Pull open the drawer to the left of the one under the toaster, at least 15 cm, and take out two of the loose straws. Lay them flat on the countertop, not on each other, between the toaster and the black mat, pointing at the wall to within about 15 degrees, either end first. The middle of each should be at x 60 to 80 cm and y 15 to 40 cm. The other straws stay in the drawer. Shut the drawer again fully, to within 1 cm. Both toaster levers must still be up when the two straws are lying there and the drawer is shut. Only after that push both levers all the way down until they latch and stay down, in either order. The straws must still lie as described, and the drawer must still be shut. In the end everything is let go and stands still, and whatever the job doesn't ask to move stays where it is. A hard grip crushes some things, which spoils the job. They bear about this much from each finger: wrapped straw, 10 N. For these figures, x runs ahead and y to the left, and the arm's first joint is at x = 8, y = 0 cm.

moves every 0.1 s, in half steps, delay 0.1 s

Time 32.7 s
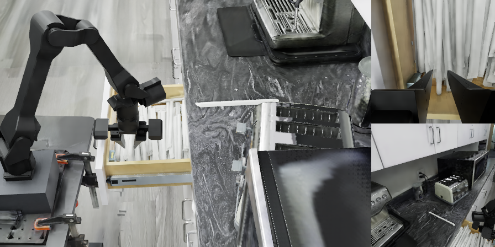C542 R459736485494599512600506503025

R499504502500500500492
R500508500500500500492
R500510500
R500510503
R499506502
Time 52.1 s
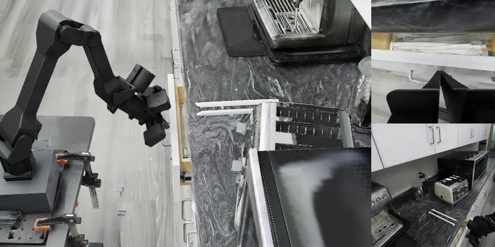C542 R487733502561575525521516403000

R524498503500500494505
R520500501500500497505
R520500501500500497505
R517500502501500496505
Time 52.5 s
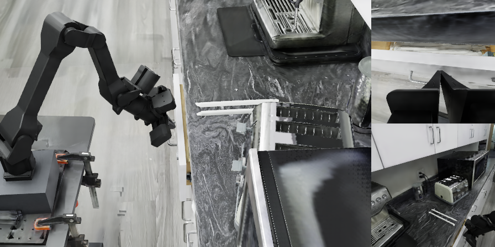C542 R491733503562574525521515403000

R513500501500500497505
R510500501500500497505
R511500502500500497505
R513500501500500497505
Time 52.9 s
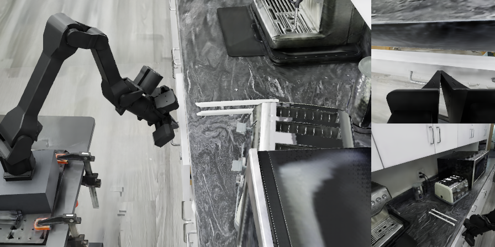C542 R493733503564573525521515403000

R513498501500500497505
R510498501501500498505
R510500501501502498505
R511500499500500497505
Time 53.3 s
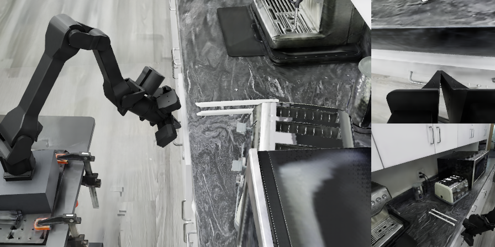C542 R495733503565572525521515403000

R511500502500500497505
R510500501498500499505
R511500499498500499505
R511500499500500500505
